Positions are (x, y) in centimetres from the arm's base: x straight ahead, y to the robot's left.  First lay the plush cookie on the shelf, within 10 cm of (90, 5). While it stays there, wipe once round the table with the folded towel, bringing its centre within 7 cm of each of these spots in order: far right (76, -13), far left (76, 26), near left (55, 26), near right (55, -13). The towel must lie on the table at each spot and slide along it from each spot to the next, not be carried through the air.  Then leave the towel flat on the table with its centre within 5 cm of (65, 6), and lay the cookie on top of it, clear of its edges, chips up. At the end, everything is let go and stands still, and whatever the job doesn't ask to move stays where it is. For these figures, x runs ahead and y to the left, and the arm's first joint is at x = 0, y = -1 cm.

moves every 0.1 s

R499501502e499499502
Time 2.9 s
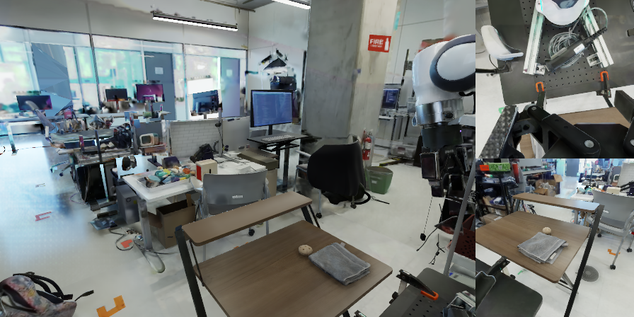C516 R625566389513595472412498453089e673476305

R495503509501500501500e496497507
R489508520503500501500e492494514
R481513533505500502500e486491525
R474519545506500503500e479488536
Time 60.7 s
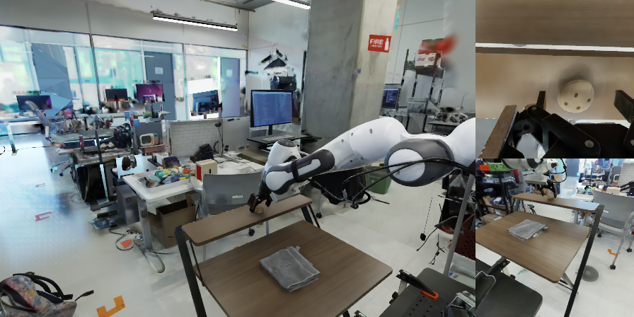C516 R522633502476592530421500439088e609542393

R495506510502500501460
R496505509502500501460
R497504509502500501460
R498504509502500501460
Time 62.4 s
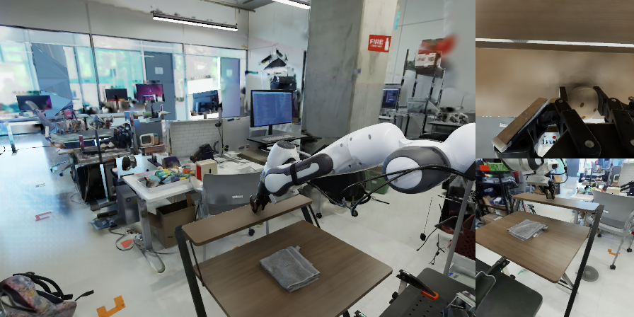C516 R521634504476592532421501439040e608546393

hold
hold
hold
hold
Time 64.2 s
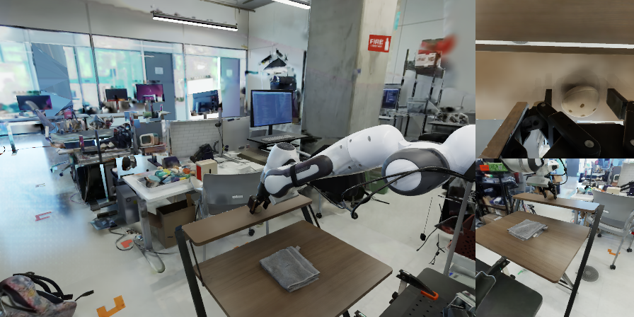C516 R522636504476592532420501439073e608548393

hold
hold
R498500499
R498500499
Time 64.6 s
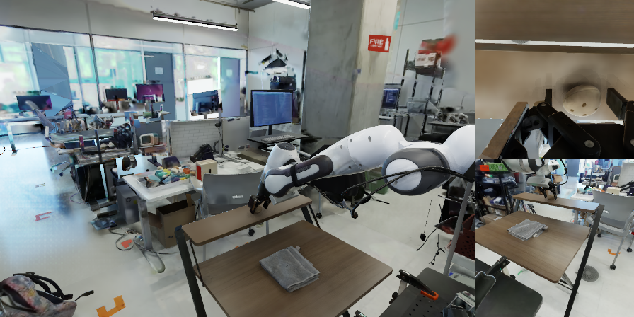C516 R522635505476592532421500439073e608548393

R498500499
hold
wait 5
R498500502
R496500504
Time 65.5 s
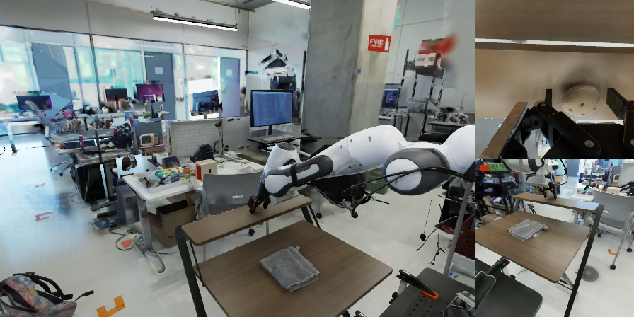C516 R521635505475591532421500439073e608548393

R495500506
R496501504
R497501502
hold
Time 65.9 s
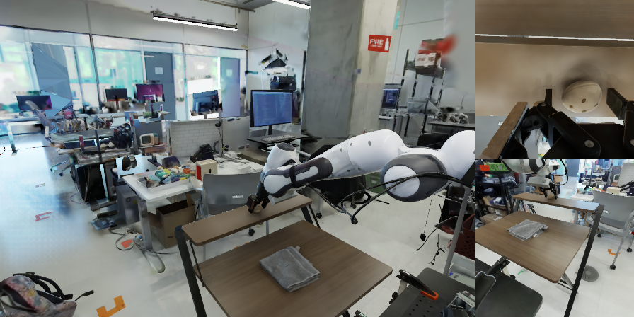C516 R520636506474591533421500439073e608552393

hold
R500500499499500498460
R500500498498500498460
R500499499499500498460
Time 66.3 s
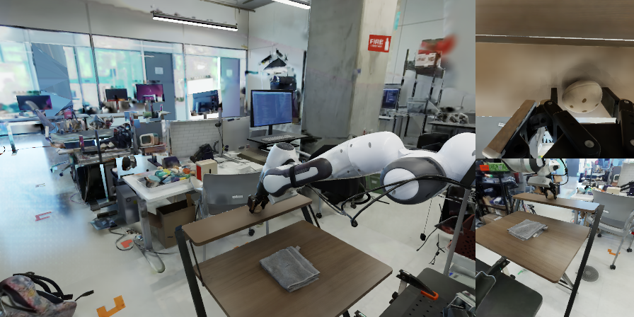C516 R520635506475591532421500439056e608553393

R499500499500500499460
R499500499500500500460
R500501499500500500460
R501501500500501500460
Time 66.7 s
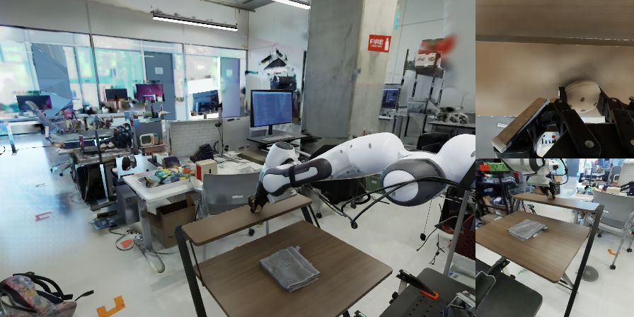C516 R520635506475592532421500438041e608554393

R501501500500501500460
hold
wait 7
R502489498
R504478496
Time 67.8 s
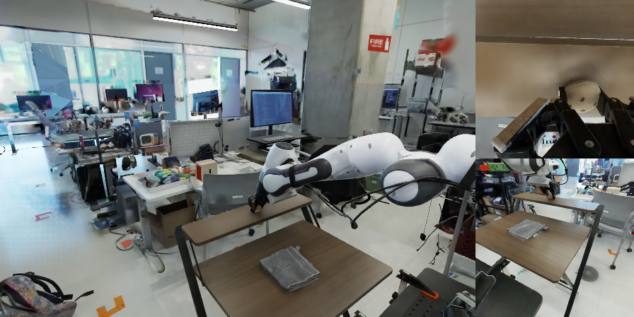C516 R520635506475591532421500439041e608553393

R511473483
R518470470
R522473463
R529481452498499497490
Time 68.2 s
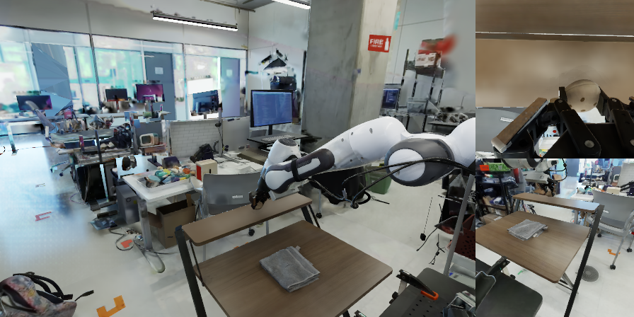C516 R520630505473590534420499439041e608542393

R533488445498499497490
R535494441498499497490
R536499438
R535502437499499499490
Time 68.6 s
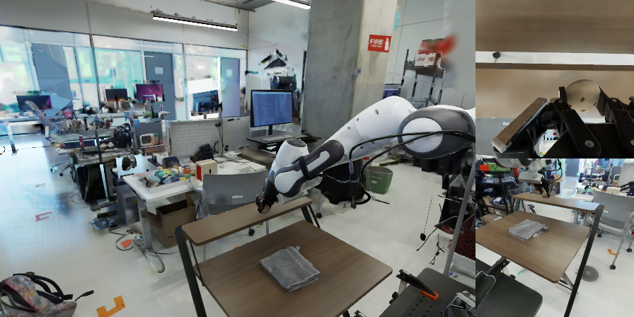C516 R528629493474591533420500440041e611524388

R534503438
R531508439501498501490
R529512441502497501490
R526515444503496502490
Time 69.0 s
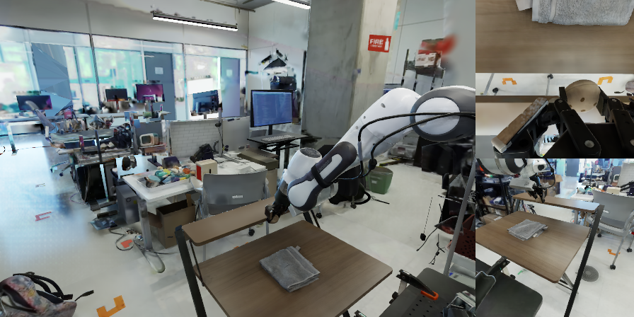C516 R535634481473590535420499440041e613515385

R523520447503496503490
R520523449504495503490
R517523452504495504490
R514525454504495504490
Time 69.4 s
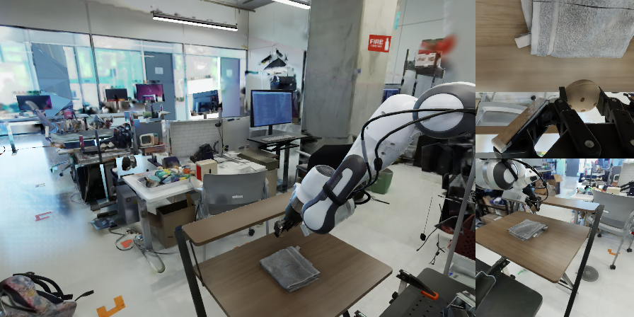C516 R542643470469587538421498439041e613514384

R511527458504494504490
R508527462504494503490
R503527469504494503490
R498524476503494502490
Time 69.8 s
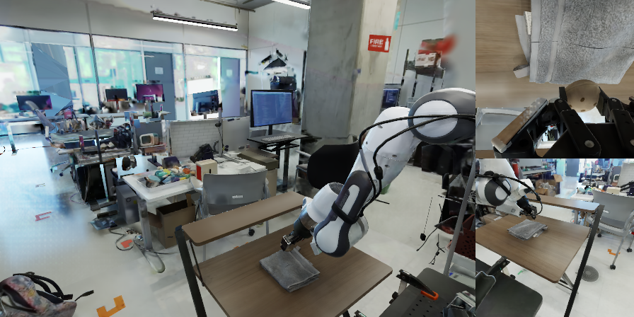C516 R547653462466585540421498438041e611517385

R495519481502495501490
R494515485502495501490
R492509488502495501490
R491507490502495501490
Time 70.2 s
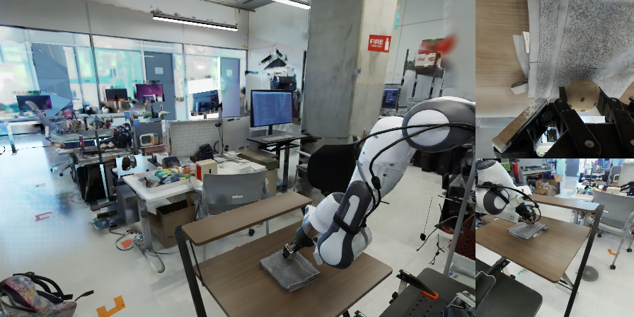C516 R548658460465585541422498438041e610521386

R490506491501495501490
R489506492501495501490
R488507493501495501490
R487507493502495501490
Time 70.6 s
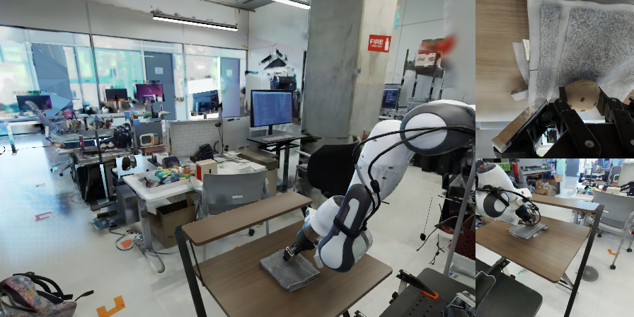C516 R549661459466585540422498438041e609523387

R487506493502495501490
R487503493502495501490
R487501493501495501490
R487500493501495501490
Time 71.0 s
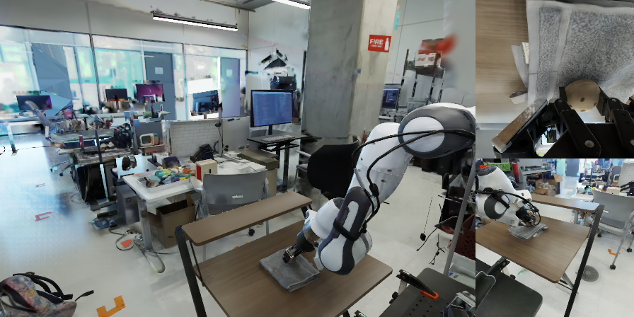C516 R549662459465585541422498438041e609524387

R488500493501495501490
R488500493501495501538
R489500493501496501538
R491500494500497501538
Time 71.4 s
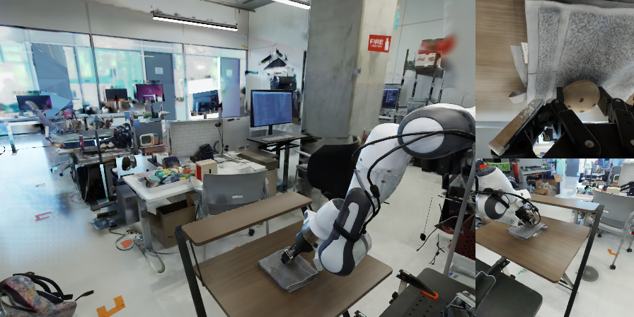C516 R547662458464584540424498435052e609524387

R494500496500499501531
R497499499500500501522
R500498501500500500513
hold
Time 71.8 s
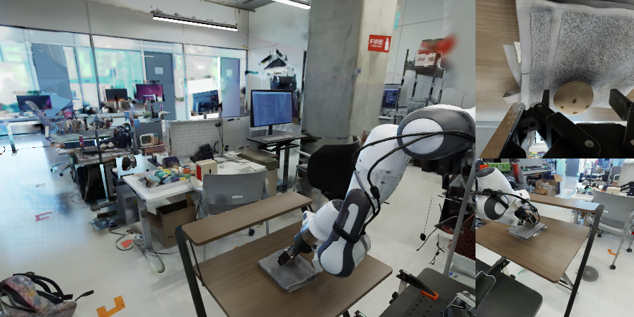C516 R545662458463584540424498435079e608525387

hold
hold
hold
hold
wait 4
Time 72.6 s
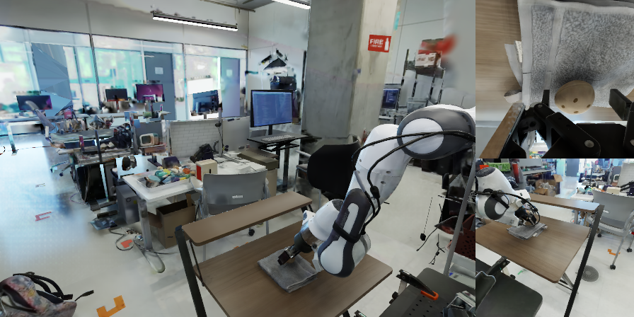C516 R546662458463584540424498435079e608525387

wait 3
R504491495500500500510
R508482491500500500510
R515467483500500500509
R522453475
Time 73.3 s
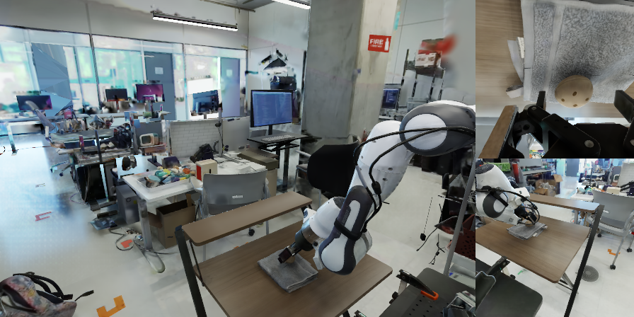C516 R546660458463584541424498435089e609523386

R527445469
R531441466
R529449468
R526458472
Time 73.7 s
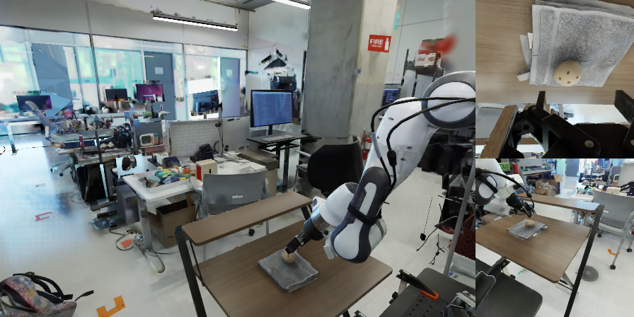C516 R552644451463583541424498434089e614508380

R520473479
R514485486
R510494491
R507498494
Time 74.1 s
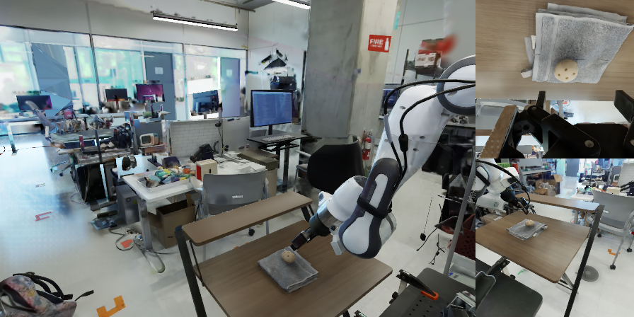C516 R555639448463584540424498434089e617502377

R506498495
R505498496
R504497497
R503496499
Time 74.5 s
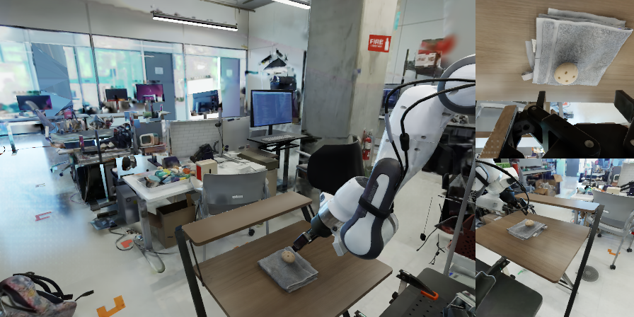C516 R556639447463584540424498435089e617501377

R501497500
R501498500
hold
hold
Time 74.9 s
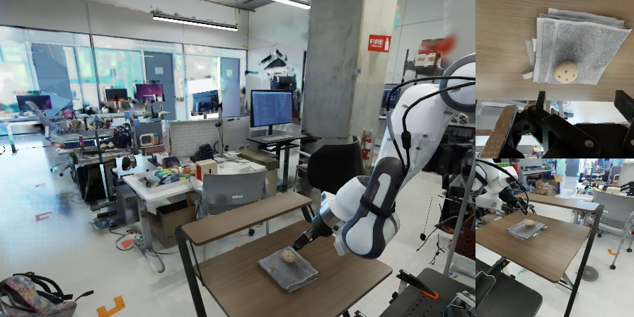C516 R556639446463584540424498435089e618501377

hold
hold
hold
hold
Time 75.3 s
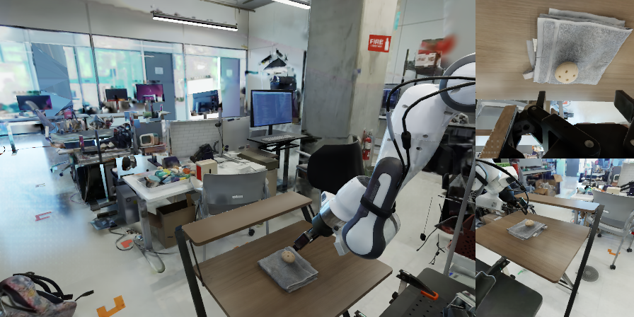C516 R556639446463584540424498435089e618501377

hold
hold
hold
hold
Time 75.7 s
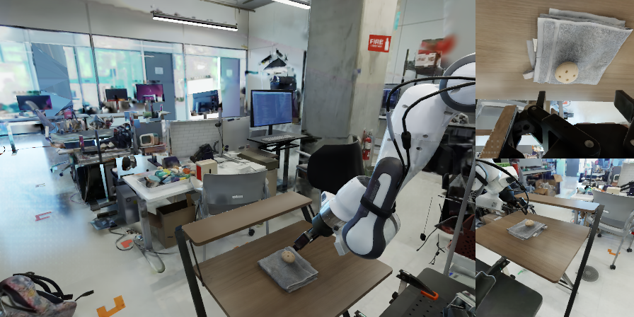C516 R556639446463584540424498434089e618501377

hold
hold
hold
hold
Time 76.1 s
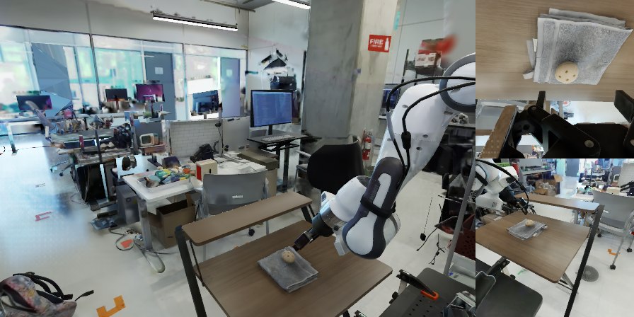C516 R556639446463584540424498434089e618501377

done
